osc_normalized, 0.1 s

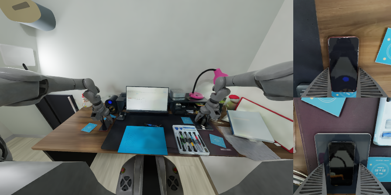R 347 -478 29, 21 -2 -98, 7 100 0, 87. L 347 382 16, 21 -2 -98, 7 100 0, 74. Base. Camera -242 23 573, 89 0 -46, 0 -100 0

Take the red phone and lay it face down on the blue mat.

[0.000, 0.000, 0.000, 0.000, 0.000, 0.000, -0.47, -0.001, -0.012, 0.003, -0.006, 0.000, -0.002, 0.46, 0.000, 0.000, 0.000]
